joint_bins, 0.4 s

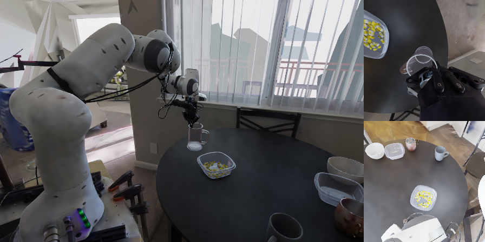R joints 19 55 10 -75 -9 130 22, 670 326 138, 1 2 -100, -15 99 1, 8. Camera 21 -518 611, 53 76 -38, 82 -57 1

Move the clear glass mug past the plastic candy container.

129 127 127 126 130 130 127 0
